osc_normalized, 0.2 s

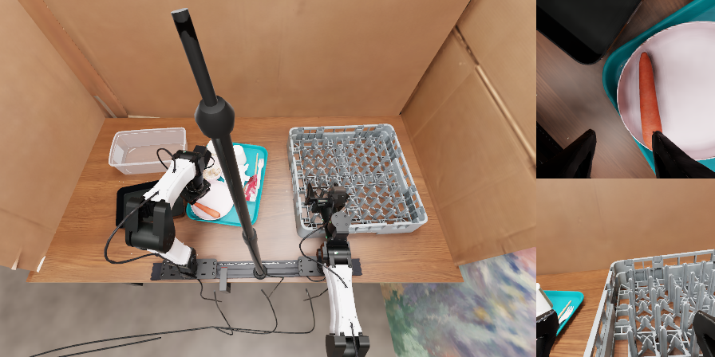R 248 -241 208, 100 7 -3, 7 -99 -15, 92. L 241 233 132, -7 20 -98, 75 -63 -18, 42. Camera -158 -20 1018, 48 -3 -88, -3 -100 1

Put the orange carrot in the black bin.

[0.000, 0.000, 0.000, 0.000, 0.000, 0.000, -0.99, -0.035, -0.065, -0.137, -0.021, 0.093, 0.016, 0.16]
